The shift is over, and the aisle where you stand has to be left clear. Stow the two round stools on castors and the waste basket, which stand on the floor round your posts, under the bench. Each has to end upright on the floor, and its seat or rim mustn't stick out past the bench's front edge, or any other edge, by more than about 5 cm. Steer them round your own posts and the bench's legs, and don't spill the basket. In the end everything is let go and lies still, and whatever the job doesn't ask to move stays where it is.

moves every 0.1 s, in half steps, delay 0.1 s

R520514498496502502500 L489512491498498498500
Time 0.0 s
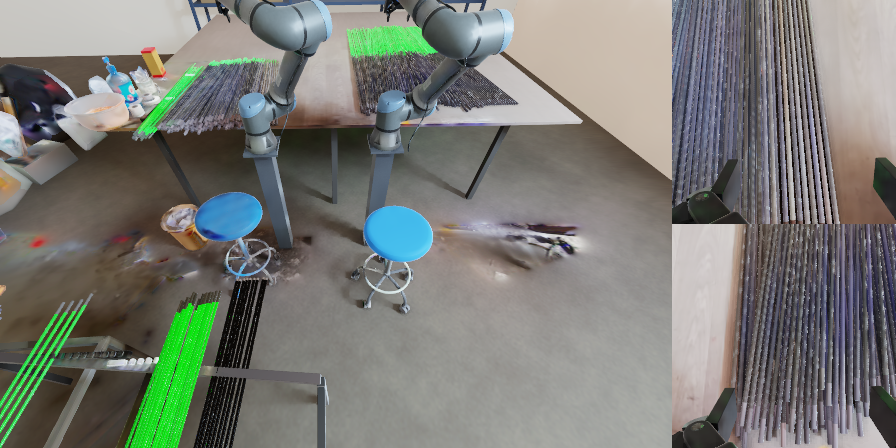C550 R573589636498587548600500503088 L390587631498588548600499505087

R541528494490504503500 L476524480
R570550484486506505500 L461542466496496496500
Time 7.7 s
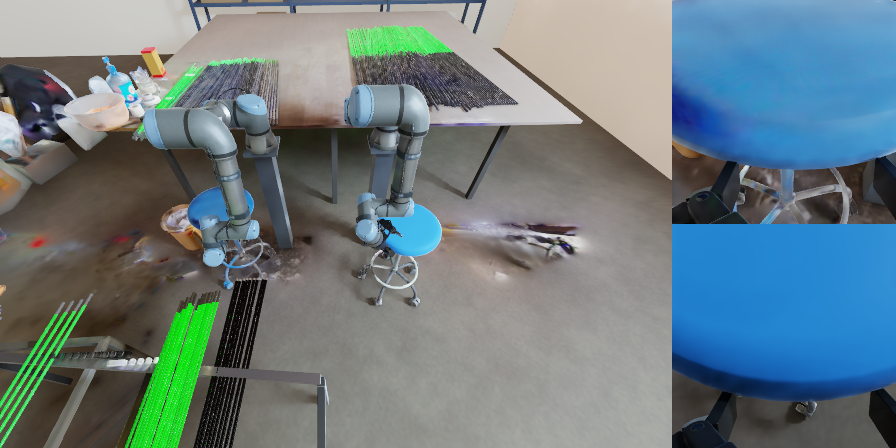C550 R562764434538585536568500427088 L356762463479550584597500524088

R621496539498478500500 L442498557500514500500
R620498545498478500500 L448498559500512500500
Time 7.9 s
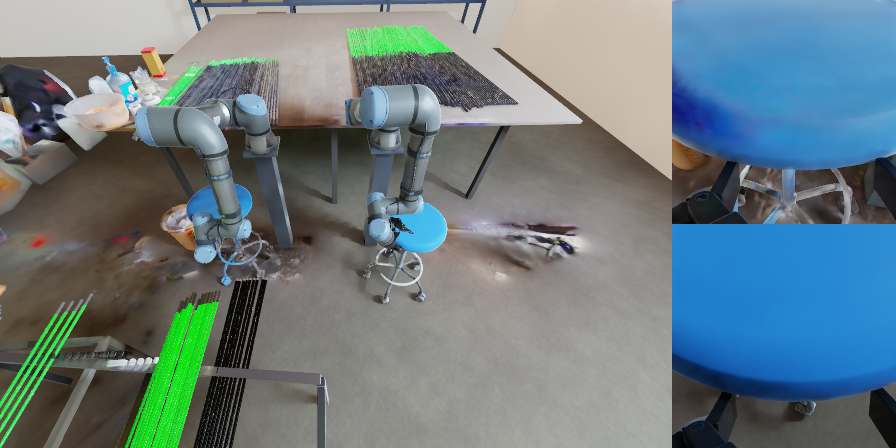C550 R573764438535586538573500432088 L350762468483550585598500520088

R622498554500478500500 L458498562500508500500
R619498555500480500500 L464500563
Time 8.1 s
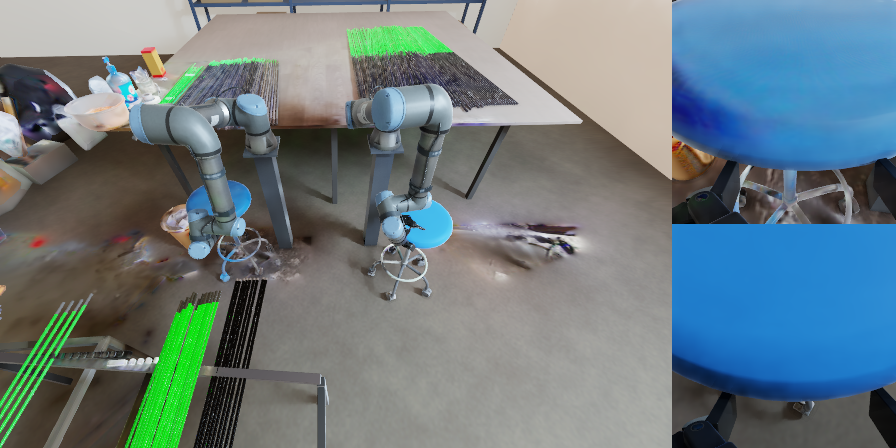C550 R583764442532586540578500437088 L346762473486550586599500517088

R619498561502480500500 L472498566
R614498565502480500500 L478498568
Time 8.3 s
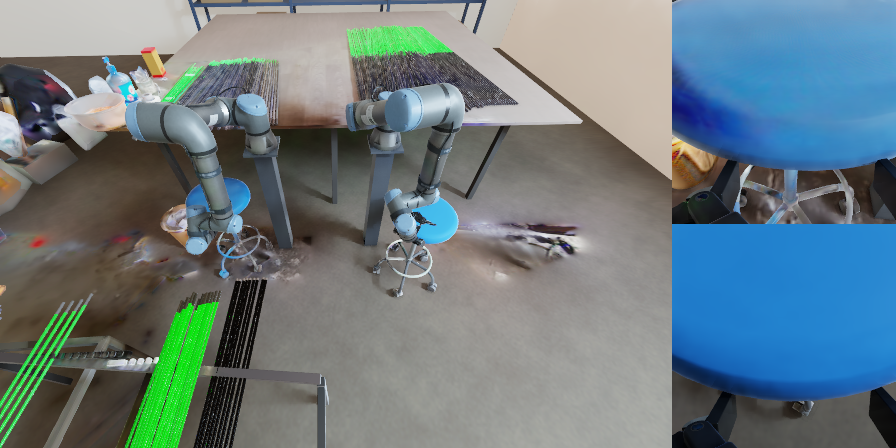C550 R594764448530586542582500442088 L344762479486550586599500516088

R612500571502480498500 L485498571
R610500573500480498500 L491500573500496500500
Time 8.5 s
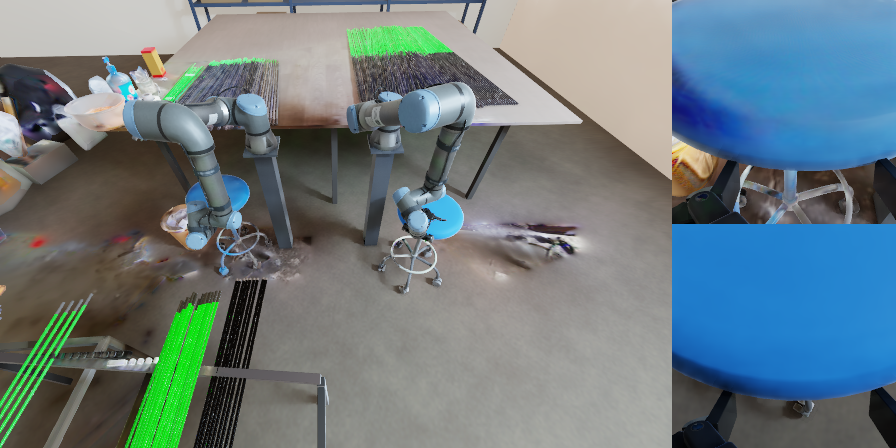C550 R605764454527586544585500448088 L342762486486550586599500516088

R607500578502482498500 L499500578500492500500
R603500580502480500500 L502498581500490500500
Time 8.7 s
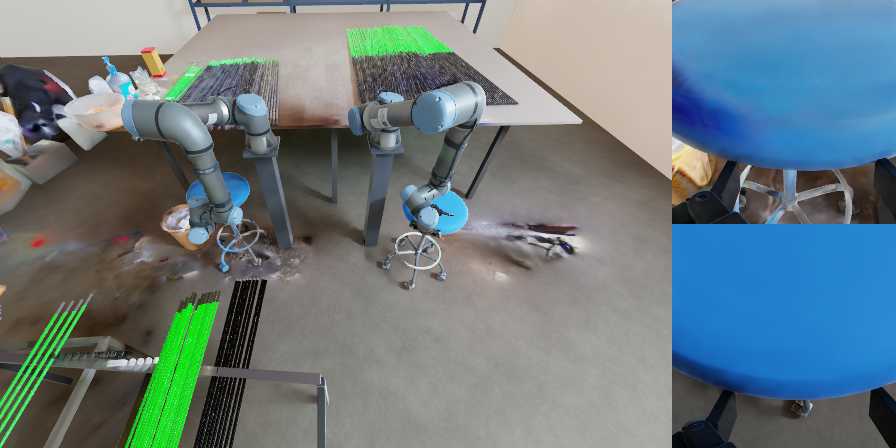C550 R615764460525585546588500453088 L342762493484550585598500518088

R598500586502482500500 L506498583500488500500
R598500588502482500500 L508498581500488500500
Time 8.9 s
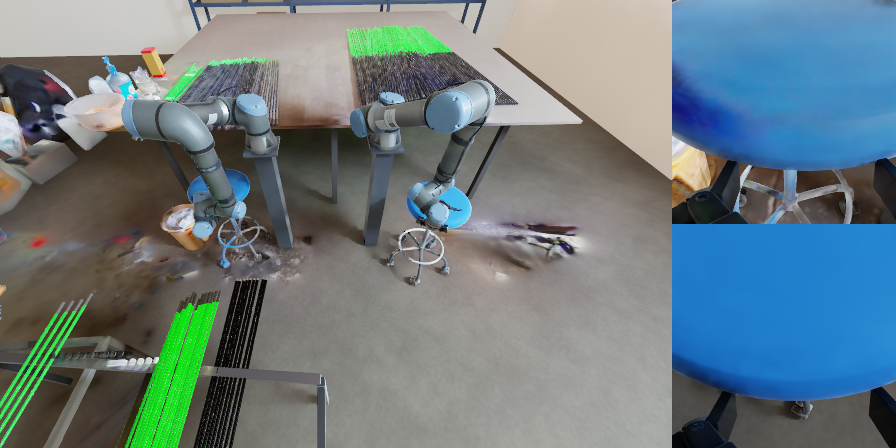C550 R624764468522585548591500459088 L342762500482550585598500521088

R594500595504484498500 L508500585500488500500
R592500595504484498500 L506500585500488500500
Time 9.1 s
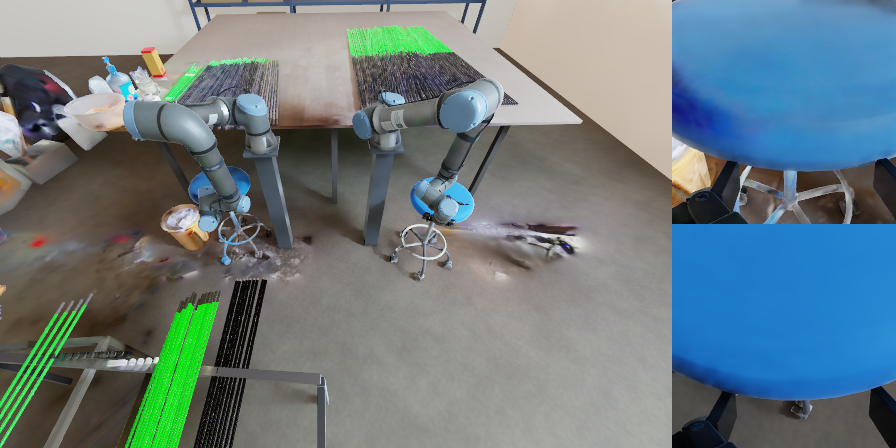C550 R632764476519585550593500463088 L343761508478550584597500525088

R585500600504484498500 L502500585500490500500
R583500602502486500500 L500500584500490500500
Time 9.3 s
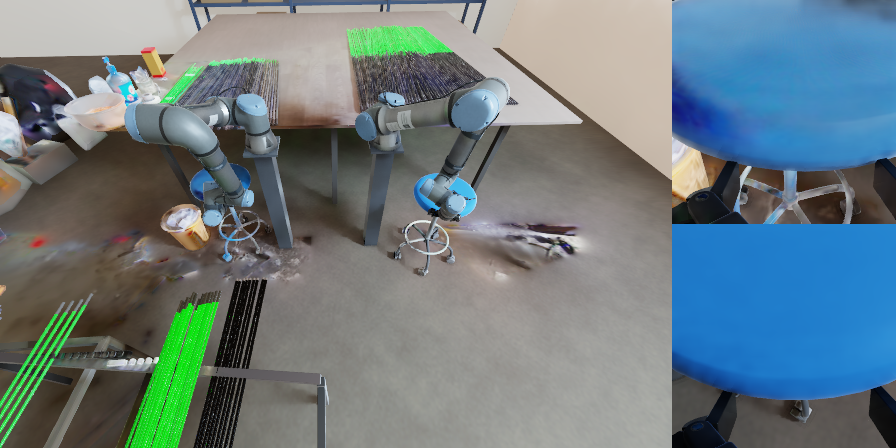C550 R640764485517584551595500468088 L344762515475550583596500529088

R578500606504486498500 L494500584500492500500
R578500610504488498500 L490500585502494500500
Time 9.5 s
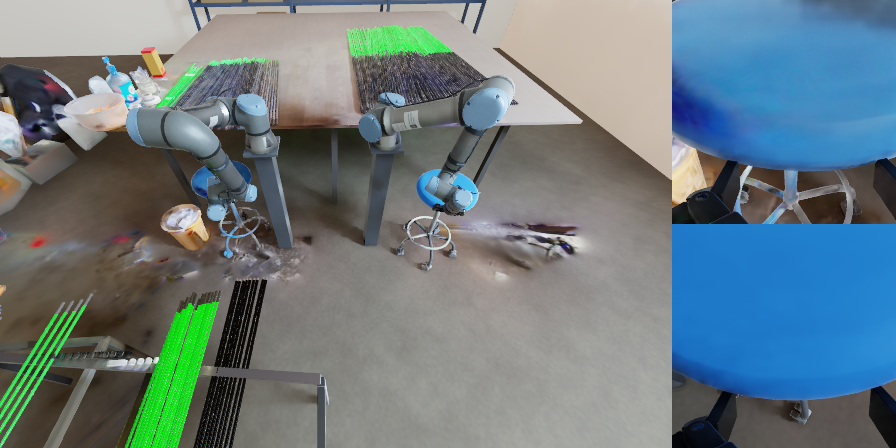C550 R648764494515584553596500472088 L343762523473550582595500531088

R574500611506488499500 L482500589
R572500613504488500500 L477500592
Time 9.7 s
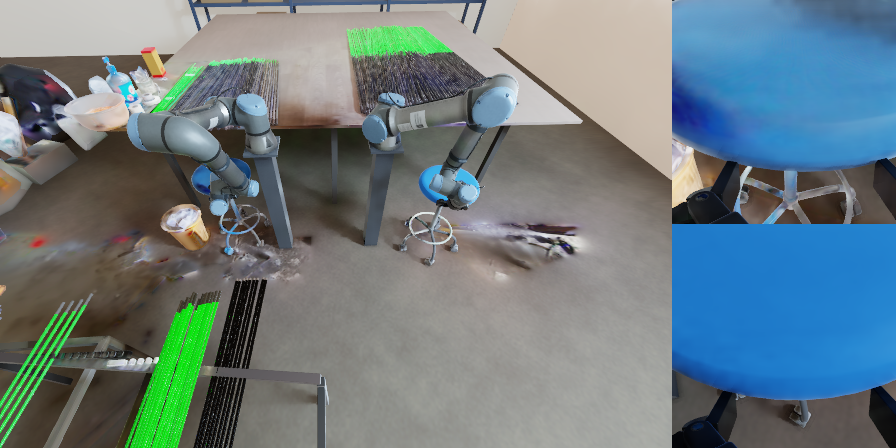C550 R654764504514583555597500476088 L342762530472550582595500532088

R570500615504486498500 L469498598
R567500617504486498500 L465498599500502500500
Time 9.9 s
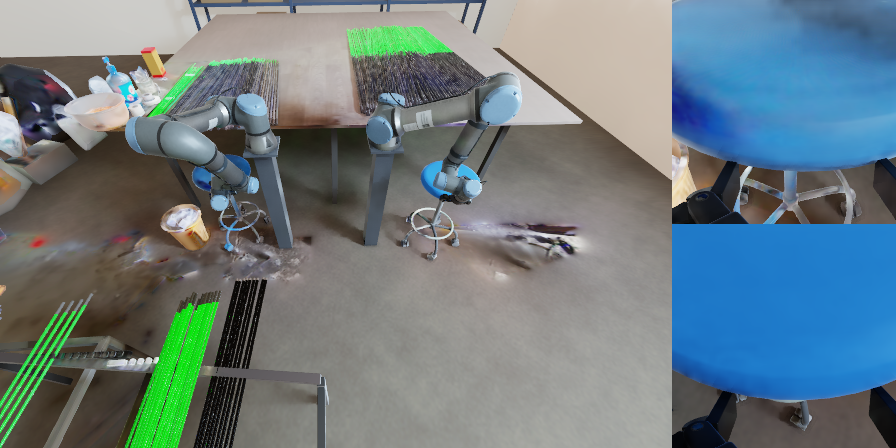C550 R661764514511582556598500480088 L339762538472550582595500532088

R565500619506488499500 L454498604500506500500
R561500620506488501500 L450500610500508500500
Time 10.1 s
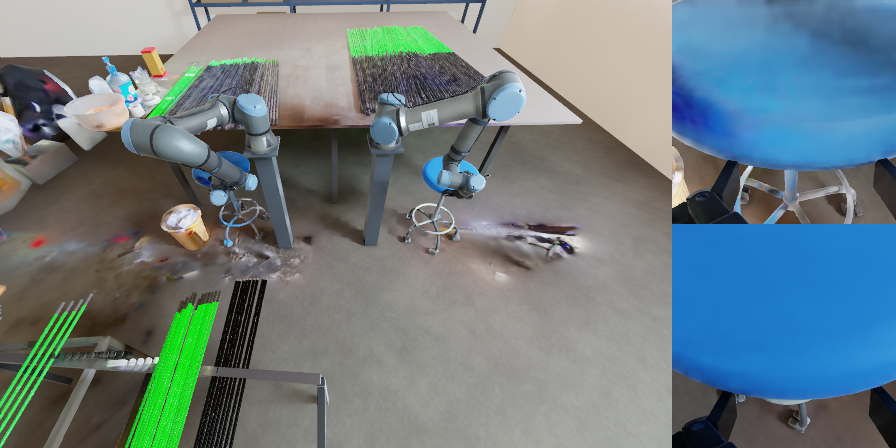C550 R667764525509581558599500484088 L335762548473550582595501531088

R559500622506488499500 L447500612500510498500
R555500622506486499500 L449500614500508498500
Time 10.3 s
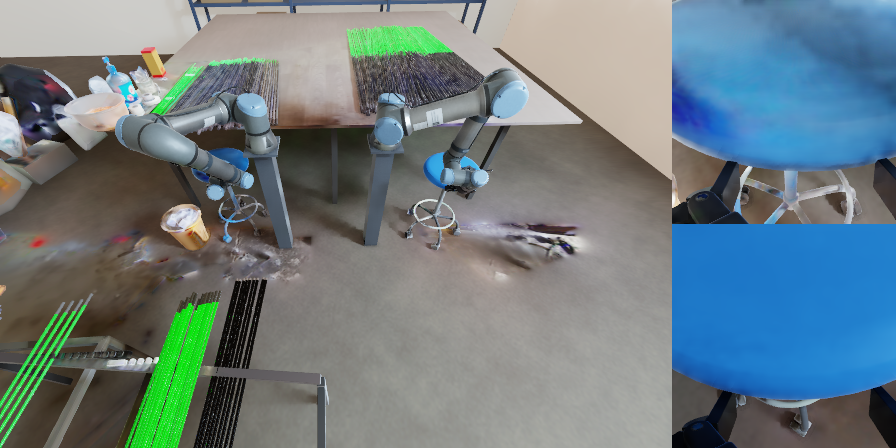C550 R672764536507580560599500488088 L331762557475550583596500528088

R551500621508488499500 L451500614500508500500
R549498621508488501500 L453500614500506500500
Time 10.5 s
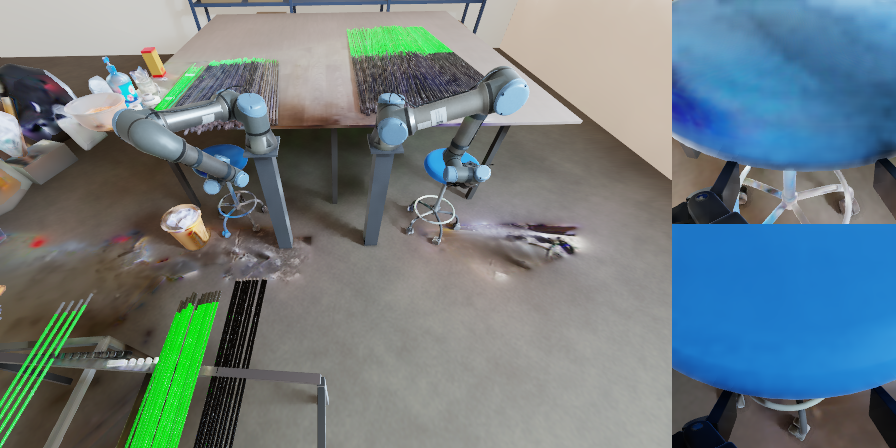C550 R677764547505579562600500492088 L326762568478550583597500526088

R543498621508490501500 L459500613
R539498618506490499500 L465500615
